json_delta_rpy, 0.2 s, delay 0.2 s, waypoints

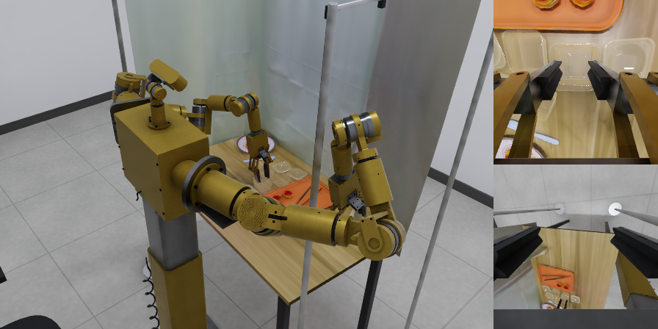R 280 -526 336, 28 2 -96, -96 0 -28, 91. L 457 121 58, 9 -10 -99, -100 1 -9, 38. Camera -593 -1208 1284, 48 67 -56, 81 -59 0

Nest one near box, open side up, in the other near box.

{"right": {"position": {"x": -0.1, "y": 0.0, "z": 0.0}}, "left": {"position": {"x": 5.8, "y": -6.8, "z": -2.6}, "rotation": {"roll": 5.0, "pitch": 4.4, "yaw": 0.2}, "grip": 0.44}}
